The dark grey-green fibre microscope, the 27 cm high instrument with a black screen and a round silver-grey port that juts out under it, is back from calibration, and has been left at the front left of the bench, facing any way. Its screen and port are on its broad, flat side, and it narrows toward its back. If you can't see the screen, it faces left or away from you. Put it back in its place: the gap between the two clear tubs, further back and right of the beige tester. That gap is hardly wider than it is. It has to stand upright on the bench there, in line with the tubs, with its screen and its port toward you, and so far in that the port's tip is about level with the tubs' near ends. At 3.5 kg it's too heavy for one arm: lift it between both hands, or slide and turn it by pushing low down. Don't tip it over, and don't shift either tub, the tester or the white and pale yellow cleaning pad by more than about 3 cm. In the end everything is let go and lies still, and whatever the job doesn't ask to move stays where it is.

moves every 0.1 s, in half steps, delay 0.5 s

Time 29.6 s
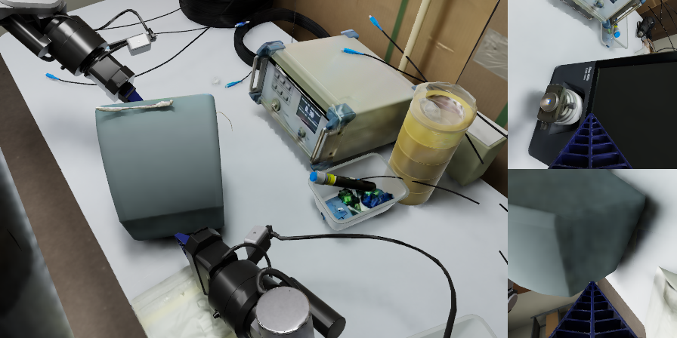C551 R464659340445534576515594469000e501608228 L453643393573559466531426440000e359573379

hold
L498502499
R503502502 L498502499
R503502502
hold
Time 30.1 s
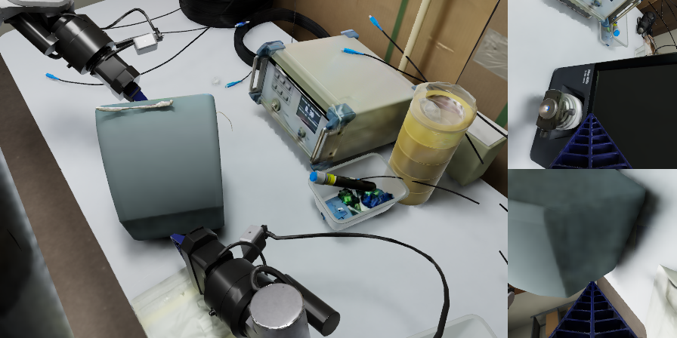C551 R463660340444536575515593467000e501608229 L455643394572559464529427438000e362574381

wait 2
R501500510 L501504487502500501500
R500498522 L503508473
R502496527 L505506470
R501498524 L506506473499502502500
R500498522 L504504479
R500498519 L503502481
R499492516 L503500485
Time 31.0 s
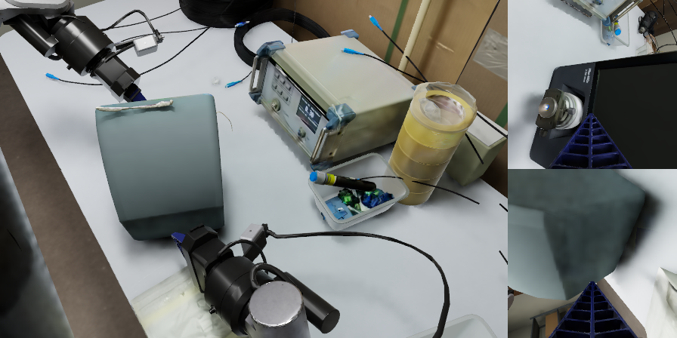C551 R463661341445536575516593467000e501608230 L455644393572560465530428438000e361573381

R498484518503502502500 L501498487498502499500
R498482518 L501496487
R500500500500500500500 L500500500500500500500
R500500500
R500498500
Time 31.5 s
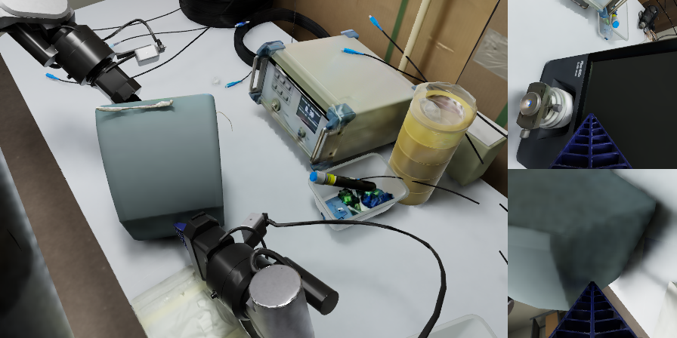C551 R463660346444537574516593466000e501608235 L456645387571561464530428438000e360573380

hold
hold
hold
hold
R499496502504502500500 L500500496
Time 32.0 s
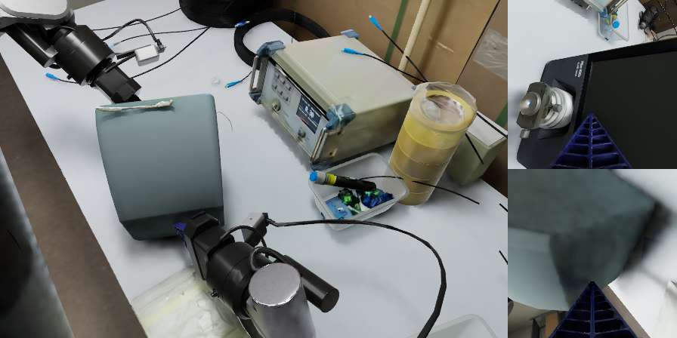C551 R463660346444537574516592465000e502608235 L456645387571561465530428437000e360573379

R499492502506504502500 L503498492497500498500
R497488508505504503500 L503496488
R498486511 L504496483497504498500
R497484512 L504496483
R496482514 L503494481497504498500
R496478517506500502500 L504494476495504497500
R495474518508500503500 L505494474495504497500
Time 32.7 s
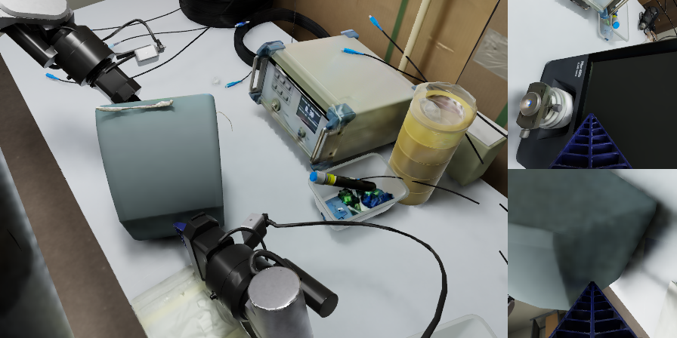C551 R463660346445536575516593467000e501608234 L456645387571561465530428437000e359573379

R493470522508502503500 L504492472494506498500
R493470522507502504500 L504492472494506498500
R493470522508502503500 L504492472494506498500
R493470522508502503500 L504492472494506498500
R493470522507502504500 L504492472494506498500
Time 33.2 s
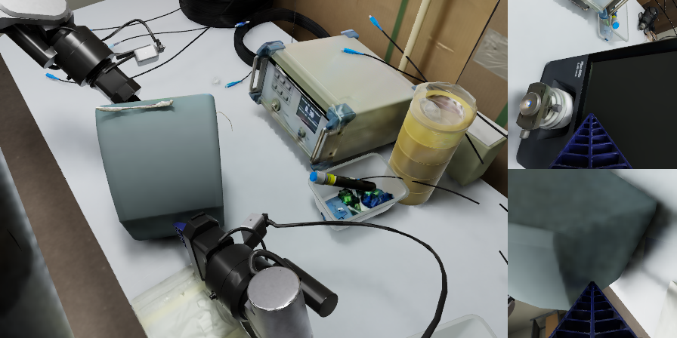C551 R463660346445536575516593467000e501608234 L456645387571560465530428437000e359573379

R493470522507502504500 L504492472494506498500
R493470522508500503500 L504492472495506497500
R493470522508500503500 L504492472495506497500
R493470522507502504500 L504492472492506497500
R493470522507502504500 L504492472492506497500
R493470522507502504500 L504492472494504498500
R493470522508502503500 L504492472494504498500
R493470522508502503500 L504492472494506498500
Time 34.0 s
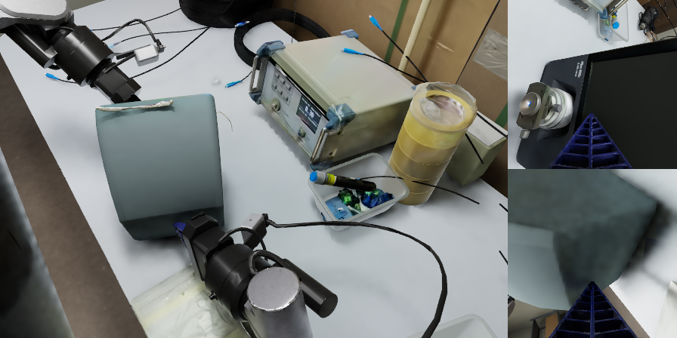C551 R463660346445536575516593467000e501609234 L456645387571561465530428437000e359573379

R493470522508500503500 L504492472495506497500
R493470522508500503500 L504492472495506497500
R493470522507502504500 L504492472492506497500
R493470522507502504500 L504492472492506497500
R493470522507502504500 L504492472494506498500
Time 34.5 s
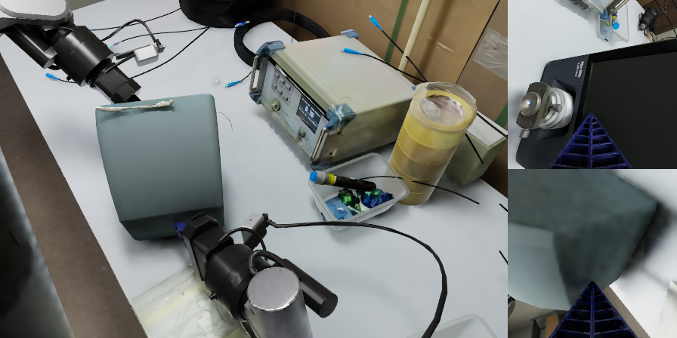C551 R463660346445536575515593467000e501609234 L456645387572561465530428438000e359573379

R493470522507502504500 L504492472494506498500
R493470522507502504500 L504492472494506498500
R489460531509502504500 L503492462492506497500
R488448537513502506500 L504490453491508496500
R486438543515502507500 L503488447489510498500
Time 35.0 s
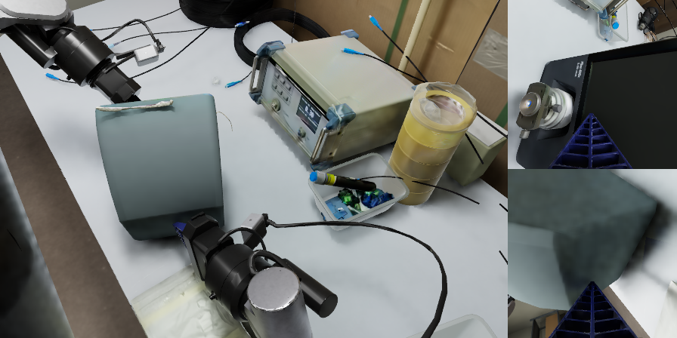C551 R463660346445536575516593467000e501609234 L456645387572560465530428437000e359573379

R484428547516502508500 L502484442488512497500
R484426547516502508500 L502482442488512497500
R485424545516502508500 L502480442488512497500
R485418545516502508500 L504472443488512497500
R488412545517502506500 L502468444488512497500
